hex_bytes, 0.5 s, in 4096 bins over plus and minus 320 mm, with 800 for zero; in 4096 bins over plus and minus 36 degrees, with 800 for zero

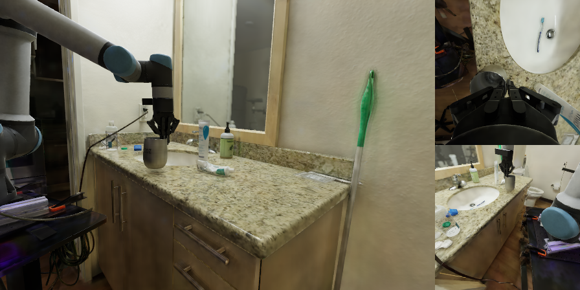R -196 109 809, 4 100 4, 72 -6 69, 6. Camera 222, 1 15 99, 100 -4 0

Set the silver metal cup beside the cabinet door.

7FD7FD808800800800FFD
